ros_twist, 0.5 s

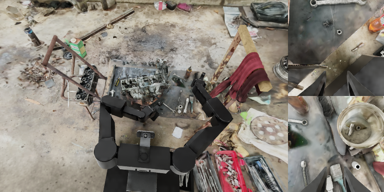R 621 -387 146, 46 -20 -87, -40 -92 0, 26. L 366 -55 83, 31 -30 -90, -67 -74 1, 33. Camera -180 -4 1205, 54 4 -84, 9 -100 1

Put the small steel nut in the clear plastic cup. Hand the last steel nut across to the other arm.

right_twist: {linear: {x: -0.074, y: 0.092, z: -0.006}, angular: {x: 0.01, y: 0.04, z: 0.24}}
right_gripper: {position: 0.026}
left_twist: {linear: {x: -0.019, y: 0.097, z: 0.023}, angular: {x: -0.04, y: -0.05, z: 0.14}}
left_gripper: {position: 0.034}
